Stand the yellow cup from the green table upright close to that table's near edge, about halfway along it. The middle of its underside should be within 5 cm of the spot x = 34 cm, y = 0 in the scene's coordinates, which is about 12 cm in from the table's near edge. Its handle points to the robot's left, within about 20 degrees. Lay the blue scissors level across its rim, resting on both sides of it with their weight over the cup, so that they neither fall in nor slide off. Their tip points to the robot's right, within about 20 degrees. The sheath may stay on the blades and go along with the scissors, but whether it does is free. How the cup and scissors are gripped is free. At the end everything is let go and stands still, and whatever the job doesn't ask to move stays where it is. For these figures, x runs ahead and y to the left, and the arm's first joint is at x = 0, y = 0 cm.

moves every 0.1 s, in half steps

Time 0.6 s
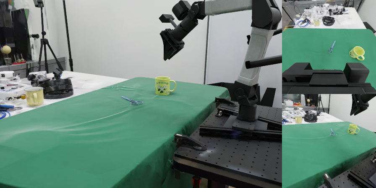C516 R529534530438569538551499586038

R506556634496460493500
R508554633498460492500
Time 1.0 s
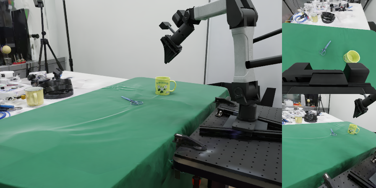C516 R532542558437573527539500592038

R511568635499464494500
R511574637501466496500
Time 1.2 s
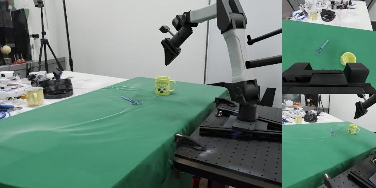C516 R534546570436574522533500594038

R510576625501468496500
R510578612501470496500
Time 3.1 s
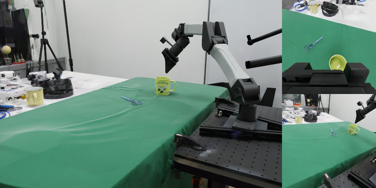C516 R536559590435575512517500598038

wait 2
R500496500
R500496500
R500496500
R487502505
R475508507
R456532516
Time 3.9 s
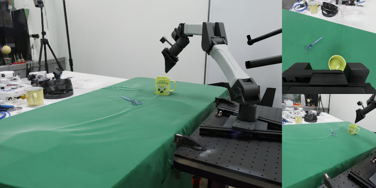C516 R535559591435575513517499598038

R447558518
R449576509
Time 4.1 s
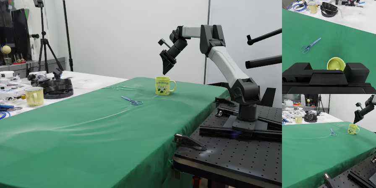C516 R531563593434574513517498599038

R461580500
R480568494495504495500
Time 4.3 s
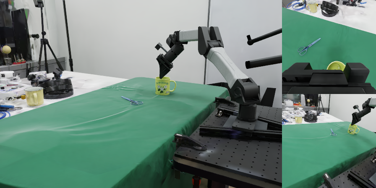C516 R528569594434574512516498599038

R492560493492506493500
R495540495497506495500
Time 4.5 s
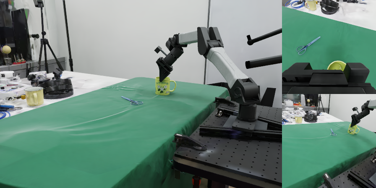C516 R528573594434574513517498599038

R493532495497504497500
R494526489495504495500
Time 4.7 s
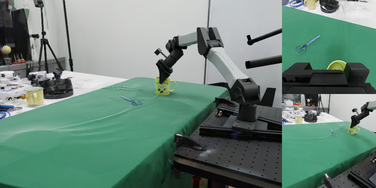C516 R528575593434575512517499599038

R492510493
R493510495
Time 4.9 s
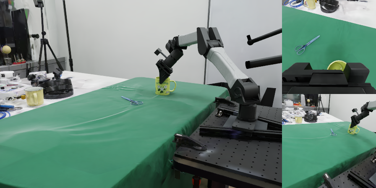C516 R528575593435575512517499598038

R493508495
R493508495
R493508495
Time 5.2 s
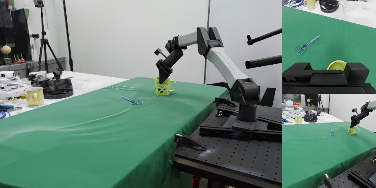C516 R528575593435575512518499598038

R493508495
R497508497
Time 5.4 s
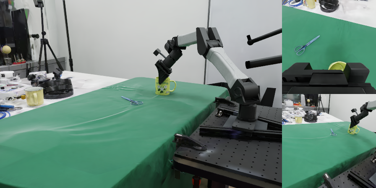C516 R527576593435575512518499598038

R500506498
hold
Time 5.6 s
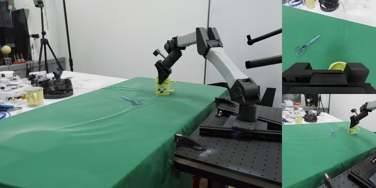C516 R527576593436576512518499598038

hold
hold
